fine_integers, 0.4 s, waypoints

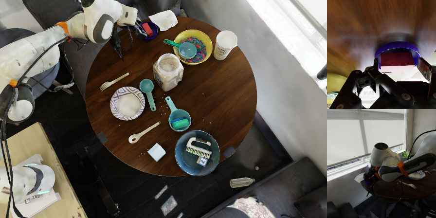R 795 306 28, 53 -6 -85, 11 99 -1, 74. Camera 504 -317 968, 16 25 -96, 84 -54 0
79483,30636,2834,1391,25755,-502,7368

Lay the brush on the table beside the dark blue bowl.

77449,29421,7633,1490,25701,-576,7317
